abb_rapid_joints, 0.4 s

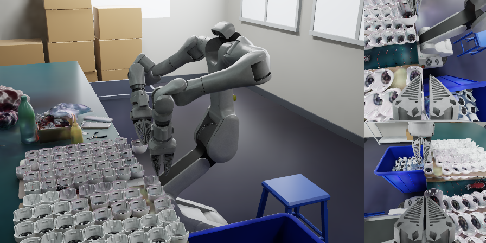R joints -37 -36 -52 -130 25 -79 47, 142 94 155, 4 57 -82, 100 -7 0, 3. L joints -47 84 149 -114 -18 15 -68, 139 315 121, -5 -25 -97, -99 13 2, 23. Base. Camera 548 1662 847, -32 -88 -34, -94 34 0
T_ROB_R: MoveAbsJ [-37.5,-35.8,-52.0,-130.3,25.1,-79.4,47.0], vmax, fine, tool0;
T_ROB_R: g_MoveTo 3.0;
T_ROB_L: MoveAbsJ [-47.3,83.9,149.1,-114.3,-17.6,15.0,-67.8], vmax, fine, tool0;
T_ROB_L: g_MoveTo 23.3;
Set_base [0.0,0.0,0.0];

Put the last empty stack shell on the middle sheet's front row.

T_ROB_R: g_MoveTo 0.0;
T_ROB_L: MoveAbsJ [-46.9,79.7,152.2,-113.1,-19.7,14.2,-62.0], vmax, fine, tool0;
T_ROB_L: g_MoveTo 24.0;
Set_base [0.0,-0.2,0.0];
